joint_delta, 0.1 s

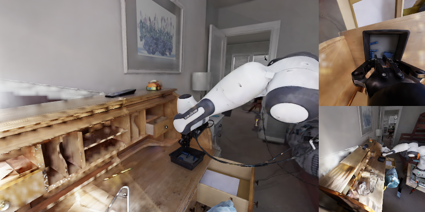R joints 42 52 -47 -92 26 138 -17, 732 -10 100, 17 -29 -94, -14 94 -31, 27. Camera 167 679 543, 75 -63 -21, -64 -76 -1

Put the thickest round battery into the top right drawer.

R454560510604490447510501
